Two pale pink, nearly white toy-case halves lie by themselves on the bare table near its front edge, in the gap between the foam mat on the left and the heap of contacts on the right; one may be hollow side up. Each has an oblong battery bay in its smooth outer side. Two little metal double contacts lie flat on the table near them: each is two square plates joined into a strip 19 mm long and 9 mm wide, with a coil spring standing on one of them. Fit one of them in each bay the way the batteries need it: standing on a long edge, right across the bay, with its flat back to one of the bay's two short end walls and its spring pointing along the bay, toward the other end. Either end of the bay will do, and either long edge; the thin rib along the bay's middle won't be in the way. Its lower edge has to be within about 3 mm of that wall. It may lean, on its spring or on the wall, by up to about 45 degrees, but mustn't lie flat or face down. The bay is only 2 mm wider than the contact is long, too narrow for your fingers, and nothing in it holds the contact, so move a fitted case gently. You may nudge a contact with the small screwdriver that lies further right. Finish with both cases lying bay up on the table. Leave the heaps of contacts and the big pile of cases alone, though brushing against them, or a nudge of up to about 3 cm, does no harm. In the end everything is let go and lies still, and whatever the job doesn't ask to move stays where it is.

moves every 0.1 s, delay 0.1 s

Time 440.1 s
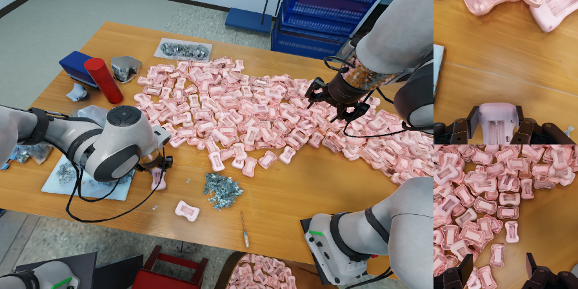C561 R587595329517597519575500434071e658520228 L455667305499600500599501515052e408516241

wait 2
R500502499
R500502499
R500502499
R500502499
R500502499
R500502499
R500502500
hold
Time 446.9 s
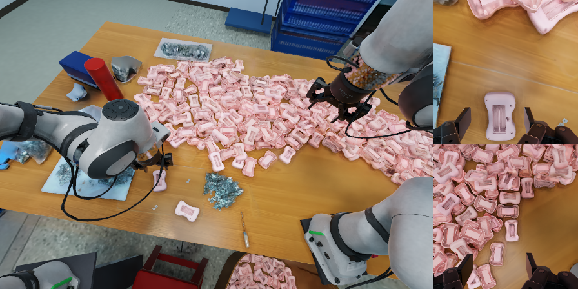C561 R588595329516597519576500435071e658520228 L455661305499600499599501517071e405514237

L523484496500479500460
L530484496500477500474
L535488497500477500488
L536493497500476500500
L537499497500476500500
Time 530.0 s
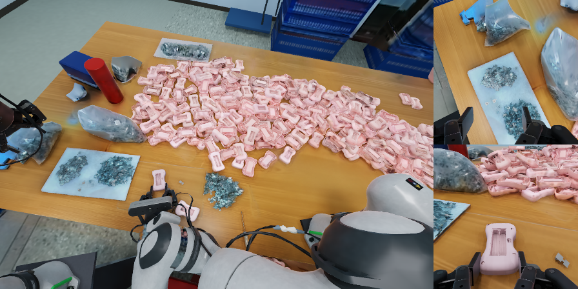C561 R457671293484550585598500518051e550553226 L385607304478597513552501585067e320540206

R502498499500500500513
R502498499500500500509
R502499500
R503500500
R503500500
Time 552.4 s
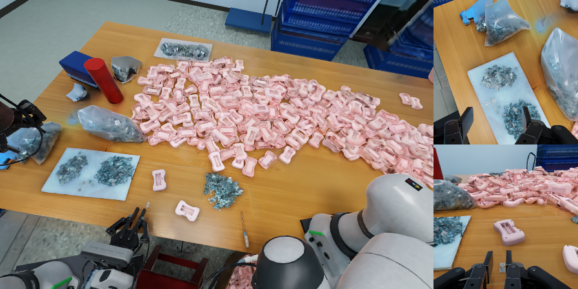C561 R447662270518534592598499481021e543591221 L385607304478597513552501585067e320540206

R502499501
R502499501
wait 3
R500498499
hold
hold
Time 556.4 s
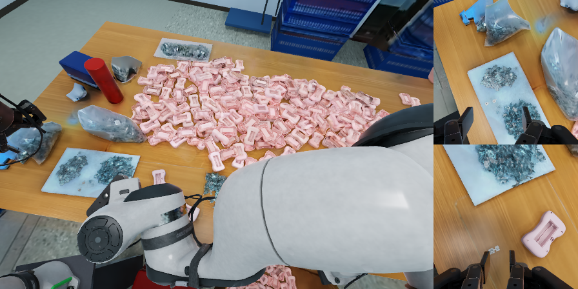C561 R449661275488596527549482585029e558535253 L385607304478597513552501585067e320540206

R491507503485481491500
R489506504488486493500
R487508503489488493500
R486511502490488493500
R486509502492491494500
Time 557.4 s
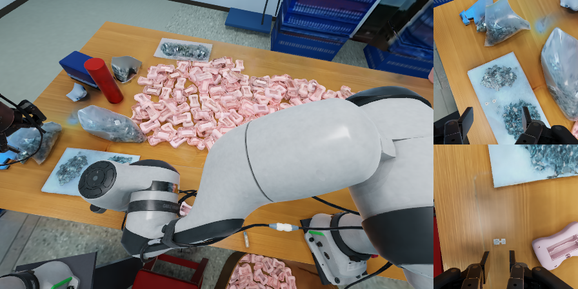C561 R450666274498600504522496598029e556540265 L385607304478597513552501585067e320540206

R488502504496498498500
R488501503496499499500
R489500503496499499500
R489500504497500499500
R488499505
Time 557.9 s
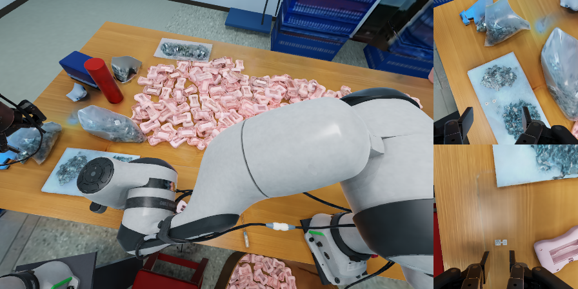C561 R450667274500600501519499598029e555542266 L385607304478597513552501585067e320540206

R488498505
R490496503
R493496501
R497496500
R500497499
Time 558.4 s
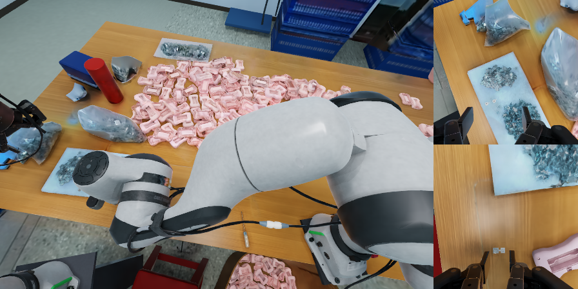C561 R447667275500600500520500598029e554545268 L385607304478597513552501585067e320540206

R502499499
R503499500
R503499500
R503499500
R503499500
R503499500
R503499500
R503499500
R503499500
R500505500
R497510500
R495513500
R494514500
R493515500
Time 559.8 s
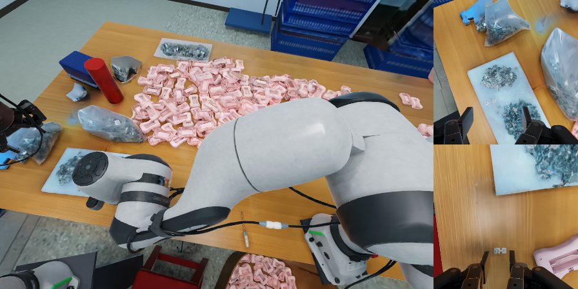C561 R447668275501600499519501598029e554545268 L385607304478597513552501585067e320540206

R492515501
R490513502
R489512502
R489511503
R488511503
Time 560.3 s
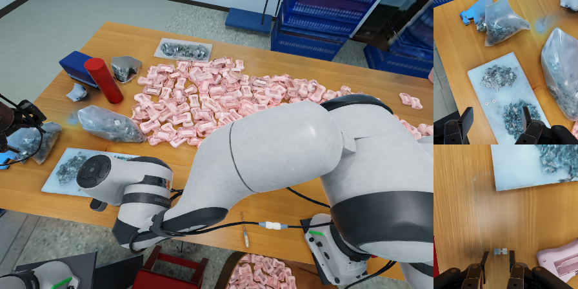C561 R448671274502600499519501598029e553546268 L385607304478597513552501585067e320540206

R488510503
R488510503
R488509503
R488508503
R488507503
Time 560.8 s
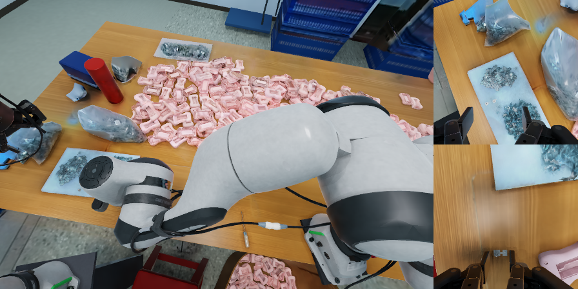C561 R448673274502600498519501598029e552547268 L385607304478597513552501585067e320540206

R488506503
R489505503
R492504502
R495502502
R498500502
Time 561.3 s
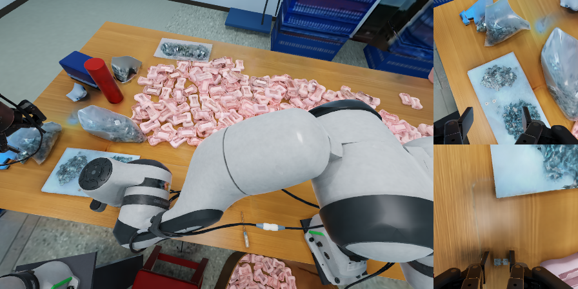C561 R446674274500600499519501598029e551549268 L385607304478597513552501585067e320540206

R500499502
hold
hold
hold
hold
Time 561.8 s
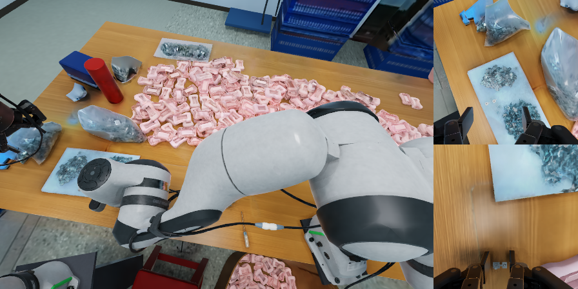C561 R445674275500600500519500598029e551550268 L385607304478597513552501585067e320540206

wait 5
R501500500
hold
R501500500500500500488
R501500500500500500488
R501500500500500500489
hold
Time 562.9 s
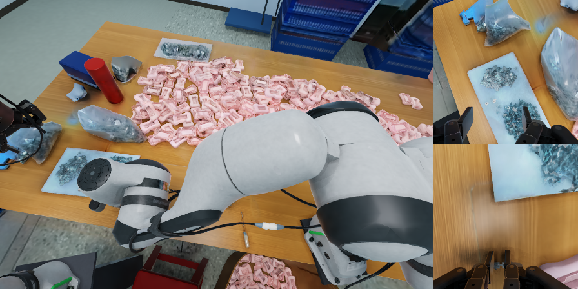C561 R445674275500600500520500598018e551550268 L385607304478597513552501585067e320540206

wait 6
R501494500
R501488500
R501482501501502502500
R501477501503503503500
R503475503506506506500
R504476504509509509500
R507477506512511512500
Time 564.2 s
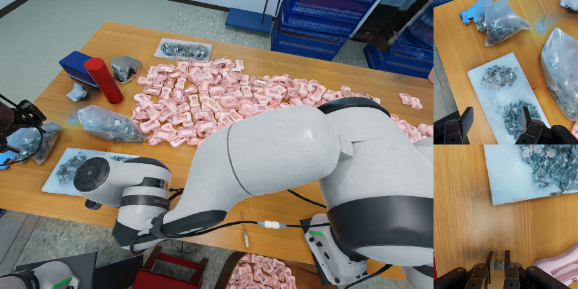C561 R443668276495600505525497597018e553545266 L385607304478597513552501585067e320540206

R509478508514513513500
R511479510514514514500
R511479511515514515500
R511480513515514515500
R510480514514515515500
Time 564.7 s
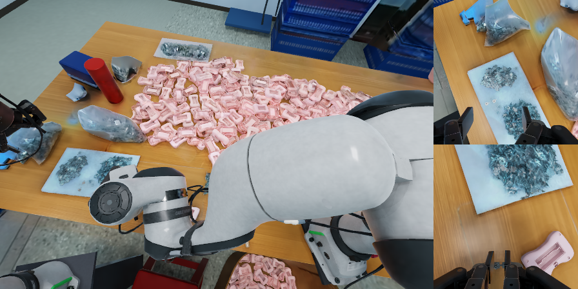C561 R445663281480594526544485589018e557537257 L385607304478597513552501585067e320540206

R510482514514515515500
R508482515514515515500
R508484516514514516500
R507485516514514516500
R506486516514514516500
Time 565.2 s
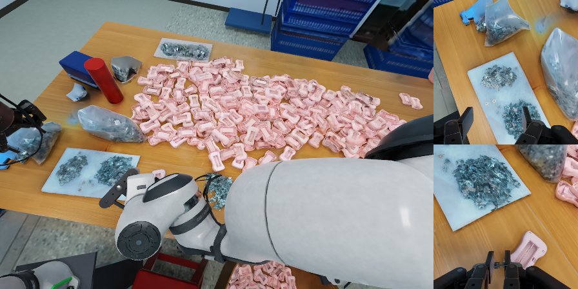C561 R448658288470582549564479574018e560534245 L385607304478597513552501585067e320540206

R505488517514514515500
R502492517514514515500
R501494519515514515500
R500497521516514515500
R500498521517514515500
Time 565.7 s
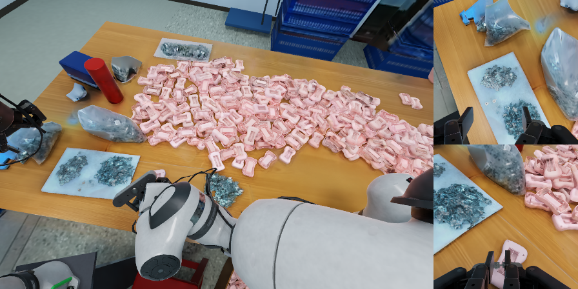C561 R452655294468568566579482558018e560536234 L385607304478597513552501585067e320540206

R498499520518514515500
R495500518518514516500
R491501515518513516500
R487502513518511515500
R485501509515508512500
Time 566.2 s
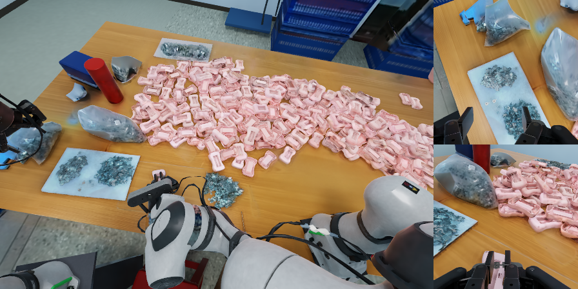C561 R458658300473549583592488537018e557545223 L385607304478597513552501585067e320540206

R484501507513507510500
R485501505511507509500
R486500503510507509500
R487501500509506508500
R488503498508506508500
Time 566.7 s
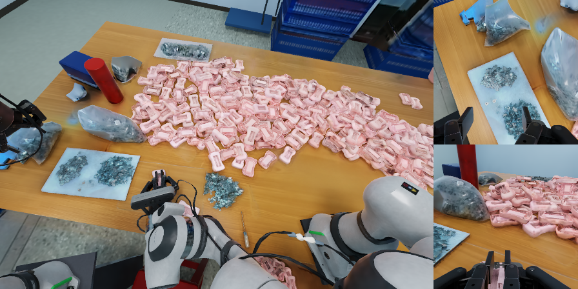C561 R457660304477534591596494526018e553555217 L385607304478597513552501585067e320540206

R489503497507505507500
R490502496506504506500
R490501496505503504500
R491499496503502502500
R491498496
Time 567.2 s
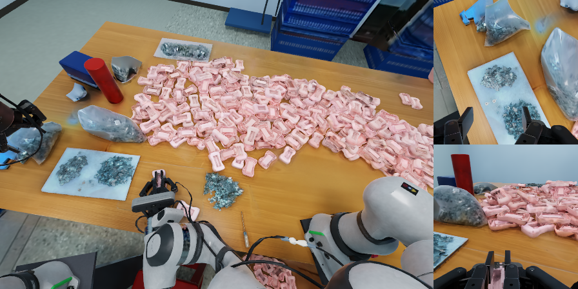C561 R457662304480527594598499521018e551562214 L385607304478597513552501585067e320540206

R492497496
R493497496
R494498497
R495499498
R497499500
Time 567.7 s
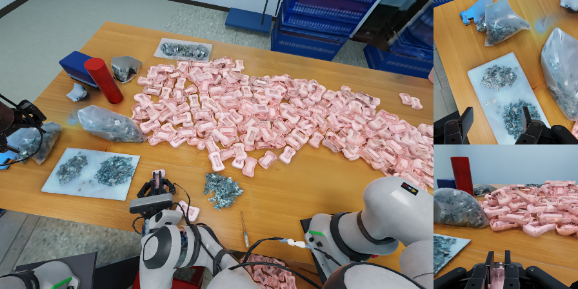C561 R455662303481526595598501520018e551563214 L385607304478597513552501585067e320540206

R498498501
R500498501
hold
hold
hold
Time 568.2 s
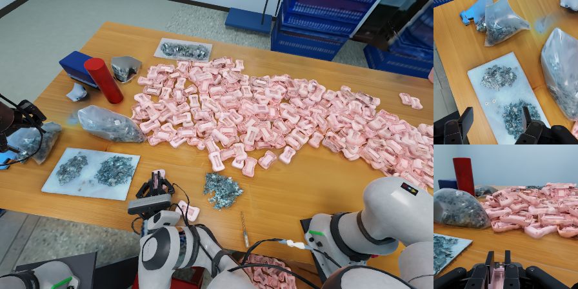C561 R454661303481525595598499520018e550565213 L385607304478597513552501585067e320540206

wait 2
R501503501
R502506503
R501506503
R501507503
R501509503
R500509502
R500509502
R499509502
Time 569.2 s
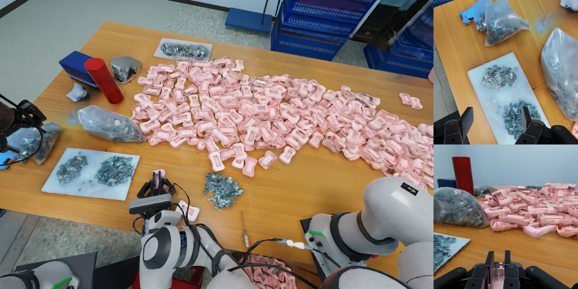C561 R455663304481524595598498520018e550565213 L385607304478597513552501585067e320540206

R498509501
R497509501
R497509500
R497509500
R497509500
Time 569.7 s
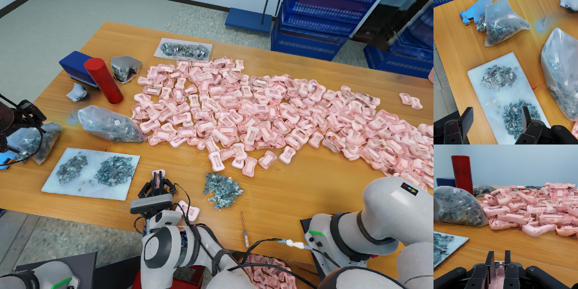C561 R455663304481524595598498520018e550566213 L385607304478597513552501585067e320540206

R496509500
R496508500
R496508500
R497507500
R497507500
R497507501
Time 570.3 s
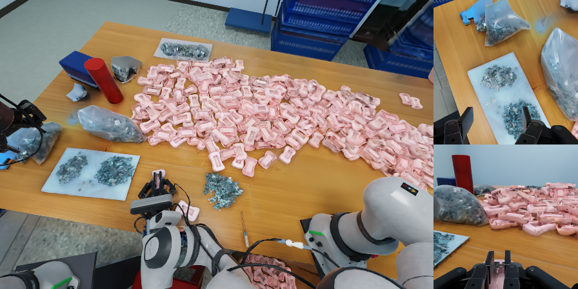C561 R455664304481524595598497520018e550567213 L385607304478597513552501585067e320540206

R498506501
R498504502
R499502502
hold
hold
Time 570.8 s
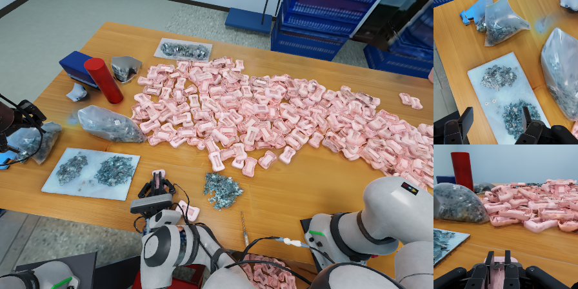C561 R454666304481526595598499520018e549568214 L385607304478597513552501585067e320540206

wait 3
R500498499
R500498499
R500498499
hold
R500498499501500500514
R500498499501500500514
R500498499501500500514
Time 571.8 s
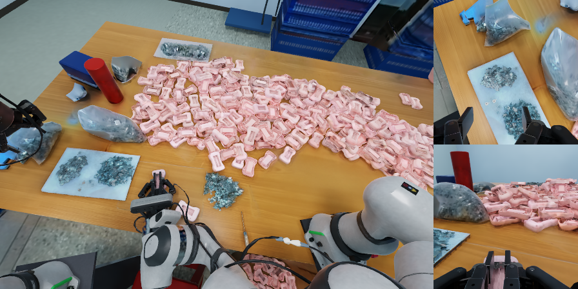C561 R454666304481526595598499520024e549568214 L385607304478597513552501585067e320540206

hold
hold
hold
hold
hold
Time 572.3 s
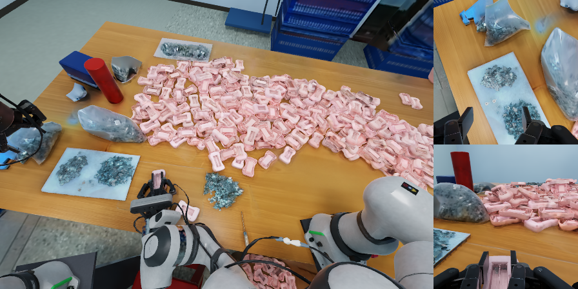C561 R454666304481525595598499520031e549568214 L385607304478597513552501585067e320540206

hold
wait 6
R500494501
R500488501
R502469493
R504450485
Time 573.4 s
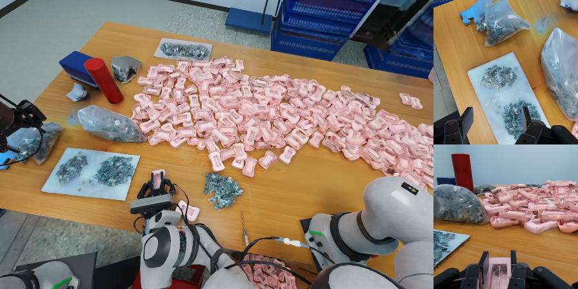C561 R454665304481524595598499520032e550566213 L385607304478597513552501585067e320540206

R509441468
R517441456497500498500
R520460464497500497500
R521478479496500496500
R518493495497501496500
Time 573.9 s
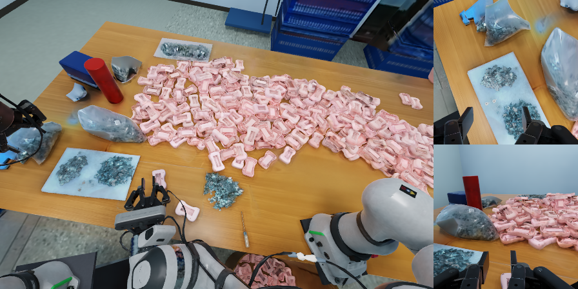C561 R453646291479522595598503521032e556556210 L385607304478597513552501585067e320540206

R515500505498501496500
R511501507498501496500
R508500505498501496500
R506500502498500497500
R504499500497500498500
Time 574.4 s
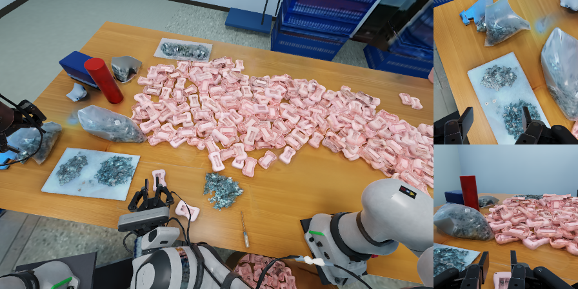C561 R456646292481523595598500520032e558553209 L385607304478597513552501585067e320540206

R502500498
R501500498
hold
hold
R500502500
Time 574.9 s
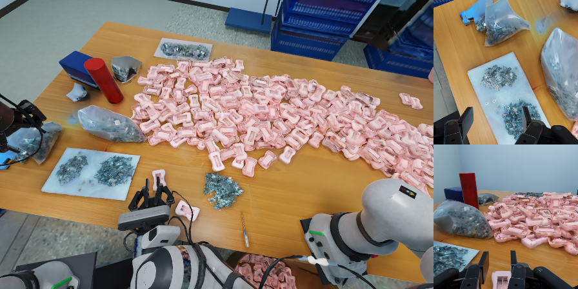C561 R457645292480525595598499520032e559551210 L385607304478597513552501585067e320540206

R500502500
hold
hold
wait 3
R497498513495500499534
R494495526489500498534
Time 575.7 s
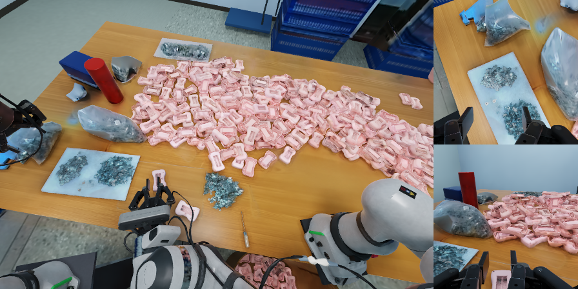C561 R457645292481526595598499520032e558550211 L385607304478597513552501585067e320540206

R493505536484500497534
R494515541481501496521
R497517532484501497509
R498527523485501497500
R498534513486500497500
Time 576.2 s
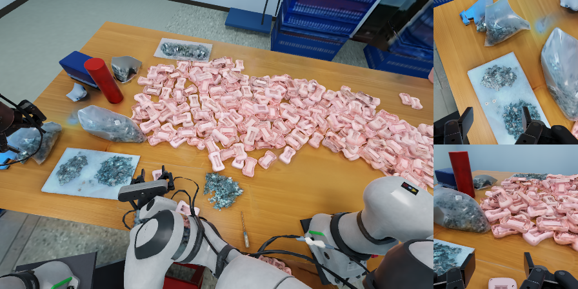C561 R455651306482544588598500520066e555548221 L385607304478597513552501585067e320540206

R497528505490500498500
R495526504492500498500
R494525504493500499500
R492520503495499499500
R491520504496499499500
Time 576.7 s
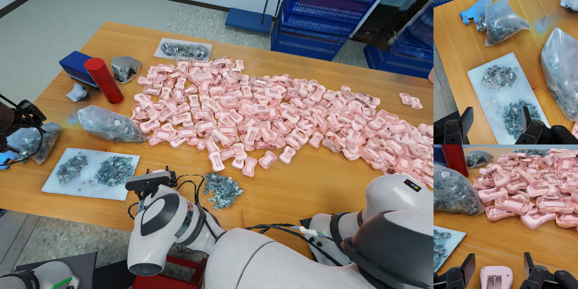C561 R456660307484554582598500520066e553548227 L385607304478597513552501585067e320540206

R491520504
R491519503498500500500
R491518503
R491516503
R491512503
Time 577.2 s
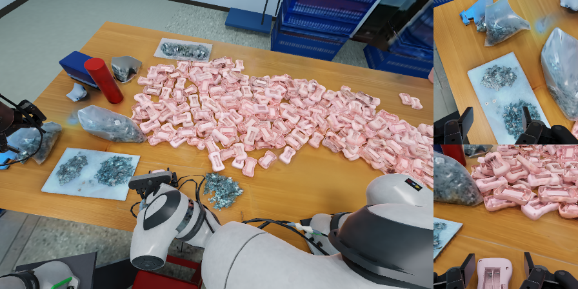C561 R456666307484558580598499520066e551550228 L385607304478597513552501585067e320540206

R491511503
R491510503
R491511504
R491511504
R491511504
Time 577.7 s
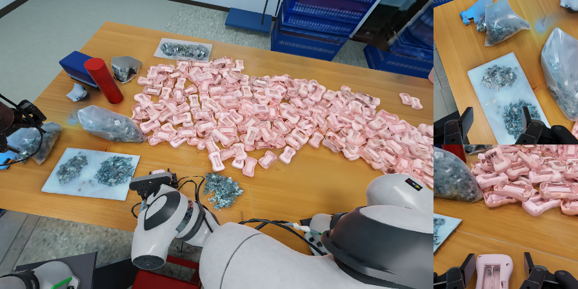C561 R456668307484558580598499520066e550552228 L385607304478597513552501585067e320540206

R491511503
R492509503
R492507503
R492506503
R492505503
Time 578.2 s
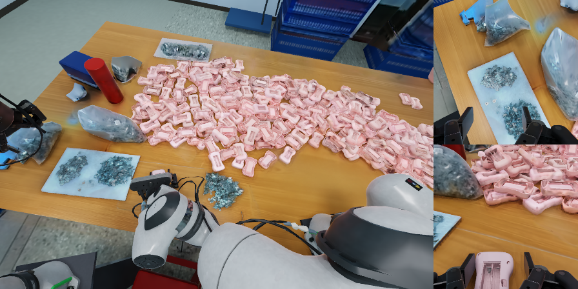C561 R456670307484558580598498521066e549553228 L385607304478597513552501585067e320540206

R492505503
R493505503
R495504503
R497502502
hold
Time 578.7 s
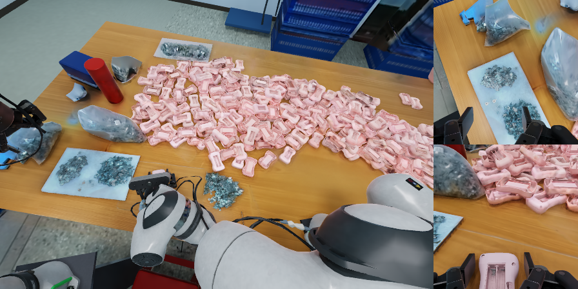C561 R454671308484558580598500520066e548555229 L385607304478597513552501585067e320540206

hold
R501498499
R502498499
R502498499
R502498499
R502498499
R502498499
R502498499
R502498499500500499471
R502498499500500499471
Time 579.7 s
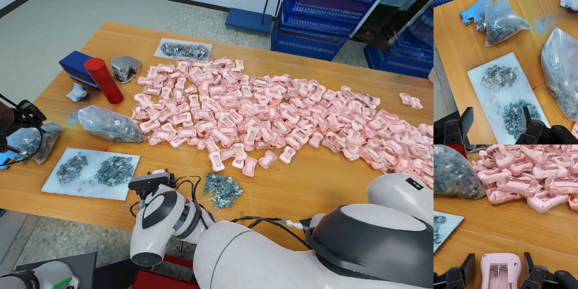C561 R453671308484558580598500520066e548555229 L385607304478597513552501585067e320540206

R502494500500500499472
R502490500500500499485
R502484499497500499485
R503479499493499498485
R504476499486499496490
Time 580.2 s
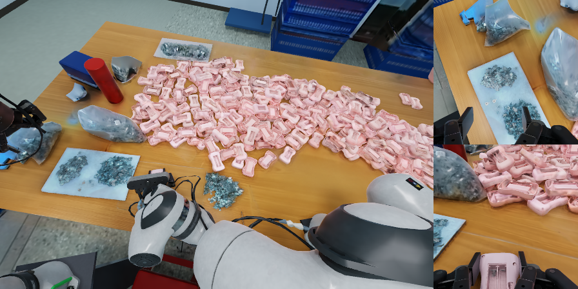C561 R453669308483558580598501520052e549554230 L385607304478597513552501585067e320540206

R507475500480499494490
R508482500475499493490
R507488499473498494490
R506495498473498494490
R505499496473497495490
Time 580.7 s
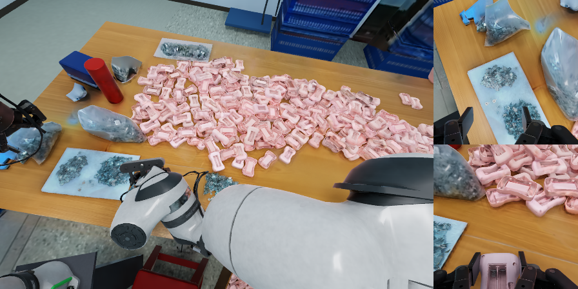C561 R453662309489575565598500518052e553543242 L385607304478597513552501585067e320540206

R504508495477497496490
R503514496480497496490
R501514497492497499490
R499512498501498501490
R496510498511498503490
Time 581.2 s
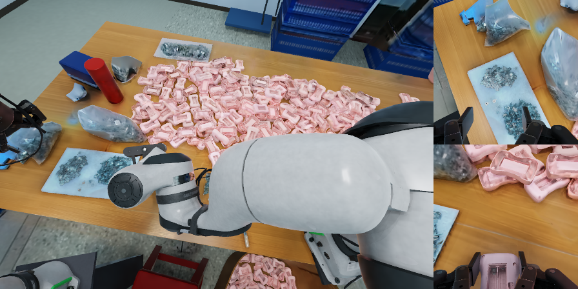C561 R455664308492589545598499518052e555539253 L385607304478597513552501585067e320540206

R497510499519498504490
R498510500523498505490
R498510501525498506490
R497509503524498506490
R497508505522498505490
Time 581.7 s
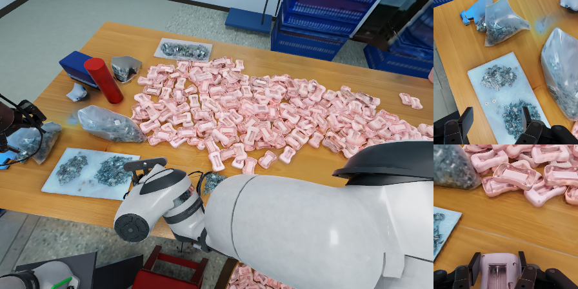C561 R455666307488574566598499519052e552544241 L385607304478597513552501585067e320540206

R497507506519498504490
R497505508516498503490
R496503508513498503490
R494502508511498502490
R493503508508498502490
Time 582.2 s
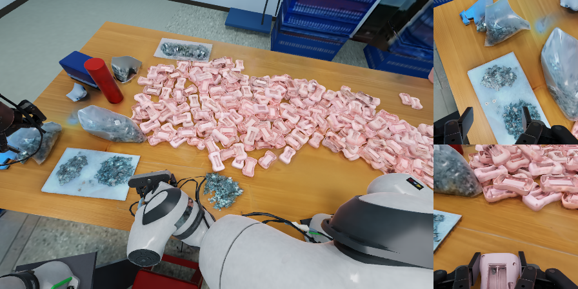C561 R456669306486562577598499519052e550550231 L385607304478597513552501585067e320540206

R492504507506498501490
R492504507505498501490
R492504506504498501490
R492502506504498501490
R492501506504498501490
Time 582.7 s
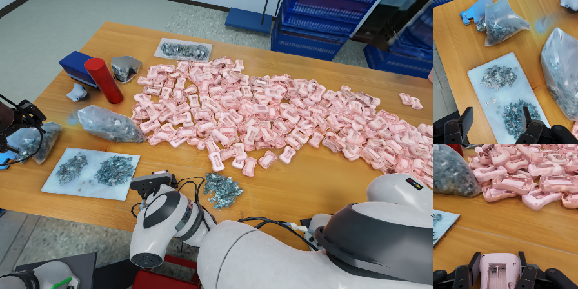C561 R456671307485560579598499519052e549553229 L385607304478597513552501585067e320540206

R492500506504498501490
R492499506503498501490
R492499505503498501490
R493499505503498501490
R494500505503499501490
R495501503
